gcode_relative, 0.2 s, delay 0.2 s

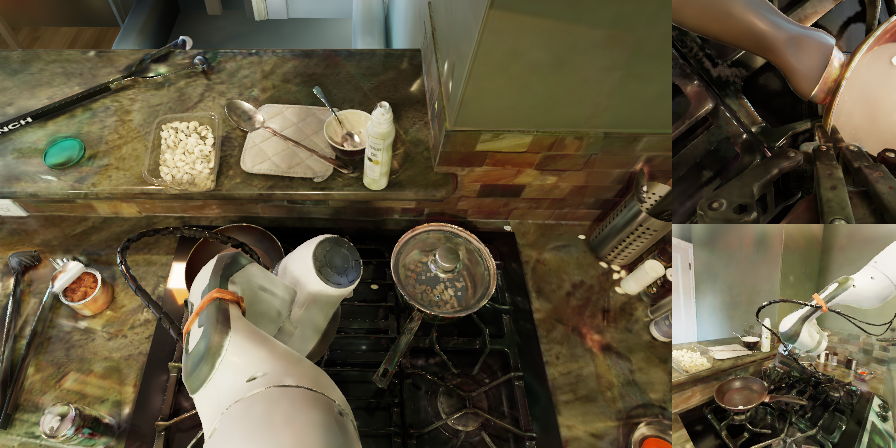R 558 150 105, 24 39 -89, 47 76 46, 4. Camera 230 0 875, 54 4 -84, 6 -100 -1

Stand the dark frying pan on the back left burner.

G91 G1 X0.0 Y0.0 Z0.0 A0.0 B0.0 C0.0 S0.1
